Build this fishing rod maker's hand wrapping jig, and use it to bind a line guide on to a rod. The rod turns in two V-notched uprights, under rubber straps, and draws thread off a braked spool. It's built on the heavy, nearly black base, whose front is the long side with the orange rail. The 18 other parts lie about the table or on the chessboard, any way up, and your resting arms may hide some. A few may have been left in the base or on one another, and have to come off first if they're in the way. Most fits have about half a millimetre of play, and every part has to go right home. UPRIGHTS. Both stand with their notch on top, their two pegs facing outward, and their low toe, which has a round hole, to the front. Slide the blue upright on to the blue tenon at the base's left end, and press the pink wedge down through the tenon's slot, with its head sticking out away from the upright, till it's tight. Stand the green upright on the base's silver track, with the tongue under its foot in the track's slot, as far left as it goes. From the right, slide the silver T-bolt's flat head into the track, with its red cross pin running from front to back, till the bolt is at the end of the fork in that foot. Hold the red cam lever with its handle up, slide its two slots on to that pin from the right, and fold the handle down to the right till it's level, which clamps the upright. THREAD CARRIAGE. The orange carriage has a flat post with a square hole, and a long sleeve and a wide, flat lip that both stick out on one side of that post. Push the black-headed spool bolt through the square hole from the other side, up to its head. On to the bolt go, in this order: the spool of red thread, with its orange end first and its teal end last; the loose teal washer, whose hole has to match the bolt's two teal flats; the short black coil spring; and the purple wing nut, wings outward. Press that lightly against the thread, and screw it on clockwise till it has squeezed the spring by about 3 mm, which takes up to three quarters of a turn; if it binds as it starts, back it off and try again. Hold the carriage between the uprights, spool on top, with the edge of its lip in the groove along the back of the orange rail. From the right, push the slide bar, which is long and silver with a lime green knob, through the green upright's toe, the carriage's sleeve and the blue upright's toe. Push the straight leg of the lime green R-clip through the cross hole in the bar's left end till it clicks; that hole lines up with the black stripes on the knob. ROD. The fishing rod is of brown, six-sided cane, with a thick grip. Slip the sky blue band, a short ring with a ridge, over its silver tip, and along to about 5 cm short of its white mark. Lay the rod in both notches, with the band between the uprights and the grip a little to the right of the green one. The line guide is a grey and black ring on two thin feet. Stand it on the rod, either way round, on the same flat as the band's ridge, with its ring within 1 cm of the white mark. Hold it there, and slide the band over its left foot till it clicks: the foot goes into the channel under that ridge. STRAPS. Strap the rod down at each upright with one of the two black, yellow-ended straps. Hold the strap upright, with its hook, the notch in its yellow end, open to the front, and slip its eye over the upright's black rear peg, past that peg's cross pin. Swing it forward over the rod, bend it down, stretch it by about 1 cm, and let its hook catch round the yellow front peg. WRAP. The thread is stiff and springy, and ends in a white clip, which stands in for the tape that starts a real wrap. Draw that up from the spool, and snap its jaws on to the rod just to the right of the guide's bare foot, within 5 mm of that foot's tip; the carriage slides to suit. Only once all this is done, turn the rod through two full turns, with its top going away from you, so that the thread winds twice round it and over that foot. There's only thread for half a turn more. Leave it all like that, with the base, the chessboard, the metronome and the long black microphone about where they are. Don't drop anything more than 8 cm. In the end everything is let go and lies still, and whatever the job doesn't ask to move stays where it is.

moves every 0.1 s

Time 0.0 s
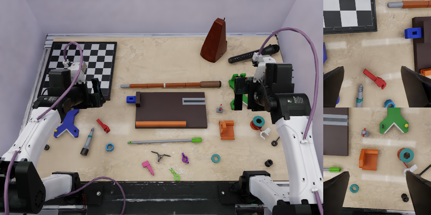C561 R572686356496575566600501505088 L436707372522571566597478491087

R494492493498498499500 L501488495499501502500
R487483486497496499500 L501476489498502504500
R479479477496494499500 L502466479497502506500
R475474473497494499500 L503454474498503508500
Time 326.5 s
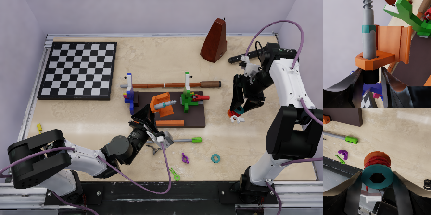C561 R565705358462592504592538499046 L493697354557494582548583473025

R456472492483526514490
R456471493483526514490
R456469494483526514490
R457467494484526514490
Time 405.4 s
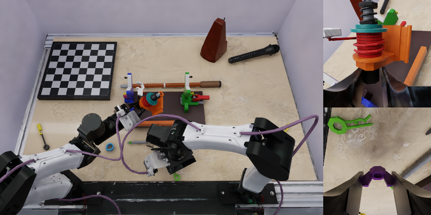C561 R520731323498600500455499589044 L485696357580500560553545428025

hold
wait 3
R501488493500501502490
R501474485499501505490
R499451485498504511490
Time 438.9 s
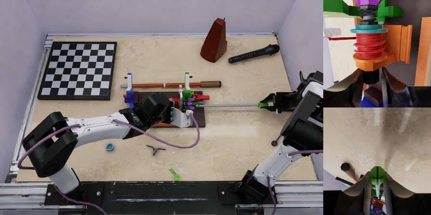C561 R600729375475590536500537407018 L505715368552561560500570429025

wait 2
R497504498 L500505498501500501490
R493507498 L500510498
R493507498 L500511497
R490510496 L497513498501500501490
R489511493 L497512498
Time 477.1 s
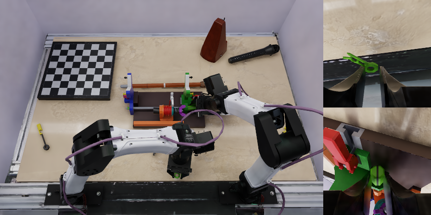C561 R530733374480591536499536407018 L515729306501600501599499484021

R498500500 L495468505500497499490
R498500500 L485450513500495499490
R498500500 L474439520500493498490
R498500500 L463449527499491500490
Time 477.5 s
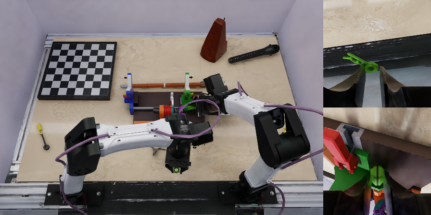C561 R530733374480591536499536407018 L512716310505600501599496488021

R498500500 L457464529499492502490
R498499500 L457479527498494504490
R498500500 L468492518498497504490
R498499500 L467498518498498504490
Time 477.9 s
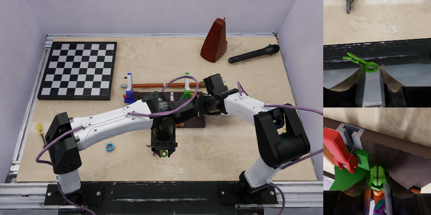C561 R530733374480591536499536407018 L503706319505600502600495497021

R498500500 L464501519498498504490
R498500500 L458502523498497504490
R498500500 L465502519498498503490
R498500500 L465503519499499503490
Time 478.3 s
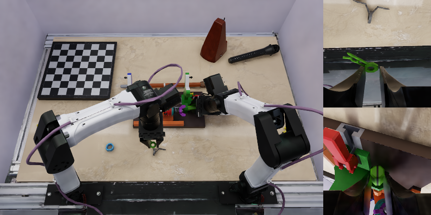C561 R530733374480591536499536407018 L493704327505600502600495502021

R498500500 L465506520498499503490
R498499500 L459508524498498503490
R498500500 L466508520498498502490
R498500500 L467509519499499502490
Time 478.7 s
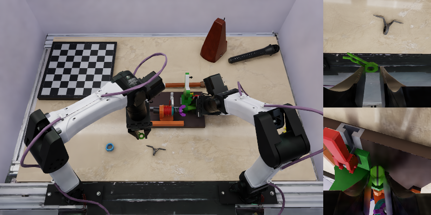C561 R530733374480591536499536407018 L483704335504600501600496508021

R498500500 L467509519499500502490
R498500500 L462511524499499502490
R498499500 L469511521
R498500500 L470513521499499501490
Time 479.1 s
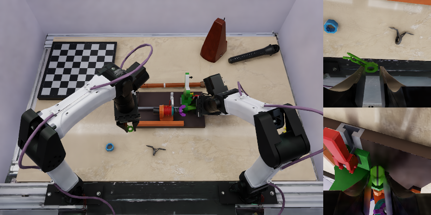C561 R530733374480591536499536407018 L473704342503600501599497512021

R498500500 L471514521499500501490
R498500500 L466516526499498500490
R498500500 L471515522
R498500500 L472520521499499500490
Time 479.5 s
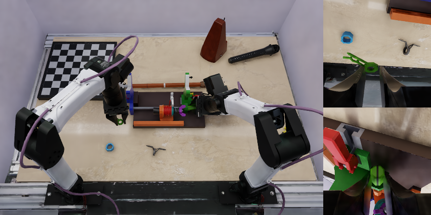C561 R530733374480591536499536407018 L464706349503600501598497517021

R498500500 L474525520499500500490
R498500500 L470529524499499500490
R498499500 L475527521
R498500500 L478535520498498501490
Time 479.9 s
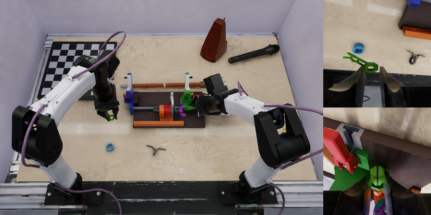C561 R530733374480591536499536407018 L455709355504600502598496521021

R498500500 L482543518497499501490
R498500500 L479550519497498501490
R498499500 L482543516497497501490
R498500500 L488542513
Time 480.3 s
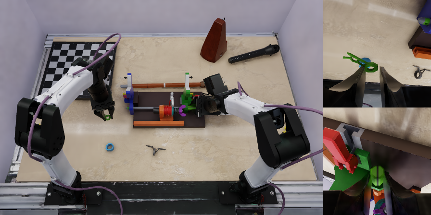C561 R530733374480591536499536407018 L450719360503600500597497524021

R498500500 L493540509500499500490
R498499500 L494542506
R498499500 L493539505
R498500500 L495535505
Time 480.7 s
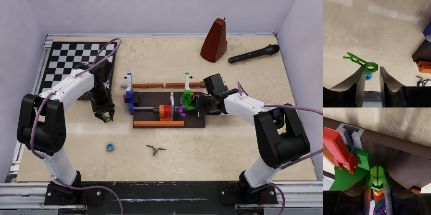C561 R530733374480591536499536407018 L449726361503600501597497525021

R498500500 L496531504499499500490
R498500500 L496529501
R498499500 L496526499
R498500500 L496525498
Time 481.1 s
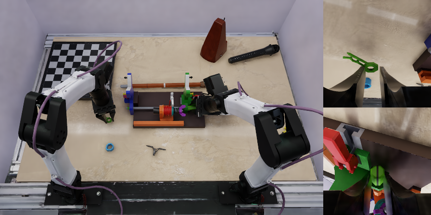C561 R530733374480591536499536407018 L449730362503600502597497526021

R498500500 L496525498
R498500500 L496525497
R498500500 L496526496497500500490
R498500500 L496523496497500500490
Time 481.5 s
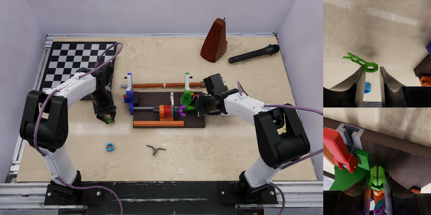C561 R530733374480591536499536407018 L449733363503600502597496526021

R498500500 L496520496497500500490
R498500500 L496517496497500500490
R498499500 L496516495497500500490
R498500500 L496516495496500501490
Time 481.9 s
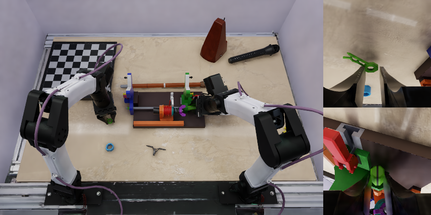C561 R530733374480591536499536407018 L448735363503600502597496526021

R498500500 L496514495496500501490
R498500500 L498509497
R498500500 L499503499
R498499500
